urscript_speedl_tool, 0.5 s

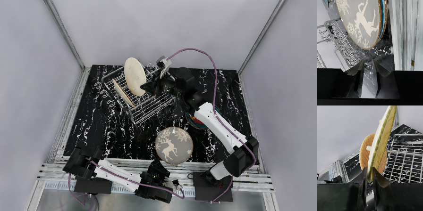R -58 606 463, -88 11 45, 46 34 82, 6. L 1 902 204, 40 62 67, -26 78 -57, 15. Camera 994, 1 86 51, 100 -1 0

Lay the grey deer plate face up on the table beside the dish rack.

speedl(in_tool([-0.001, 0.002, 0.000, 0.00, 0.00, 0.00]), a=5) # right
rq_move(255) # right
speedl(in_tool([0.020, 0.012, 0.011, -0.06, 0.01, 0.10]), a=5) # left
rq_move(212) # left
